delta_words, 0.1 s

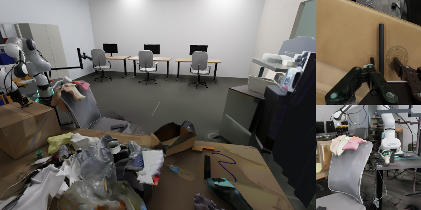R -1152 571 1285, 5 94 34, 99 1 -16, 39. Camera 867, 0 41 91, 100 0 0

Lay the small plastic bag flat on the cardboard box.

R left 1 up 22 away 1 tipaway 0
